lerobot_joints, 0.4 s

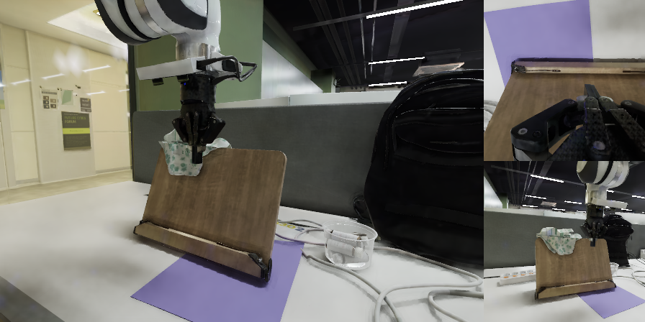R joints -4 -3 2 -136 2 133 1, 487 -15 241, -2 0 -100, 7 100 0, 0. Camera 85 -328 298, 88 45 -12, 46 -89 2
{"j1.pos": -4.2, "j2.pos": -2.8, "j3.pos": 2.3, "j4.pos": -136.0, "j5.pos": 1.5, "j6.pos": 132.8, "j7.pos": 0.8, "grip.pos": 0}

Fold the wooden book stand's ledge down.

{"j1.pos": -4.3, "j2.pos": 4.4, "j3.pos": 2.0, "j4.pos": -138.1, "j5.pos": 1.4, "j6.pos": 143.1, "j7.pos": -0.1, "grip.pos": 0}
